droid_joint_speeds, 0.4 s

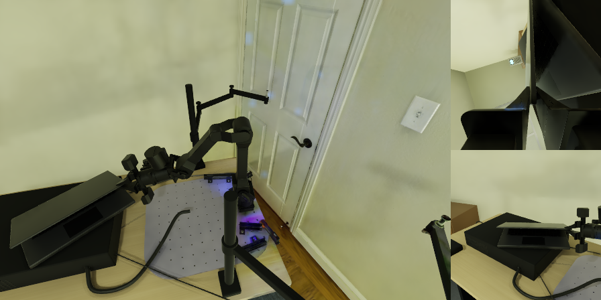R joints -6 92 41 37 -2 105, 461 -39 173, 97 -6 -25, -22 28 -93, 4. Camera 181 561 771, -13 -77 -63, -99 17 0

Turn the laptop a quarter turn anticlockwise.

[-0.12, -0.04, 0.02, -0.11, -0.03, -0.06, 1.00]
